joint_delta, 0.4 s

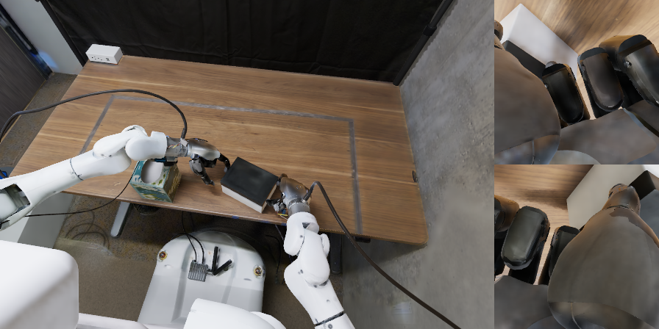R joints -98 -49 8 -140 -29 -31 7, 396 -246 71, 15 38 -91, -93 38 0, 58, tips -26 -134 242, -25 -204 243, -3 -143 149, 20 -139 146, 38 -146 136. L joints 28 44 54 -114 24 10 -34, 428 -50 75, -31 -33 -89, 88 -45 -14, 58, tips -26 129 243, -26 197 243, -4 148 150, 15 150 144, 34 154 132. Camera 31 -214 876, 50 8 -87, 16 -99 0

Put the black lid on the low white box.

R531495479505502497504502t500500500 L488487502520492484495503t500501500i500500500
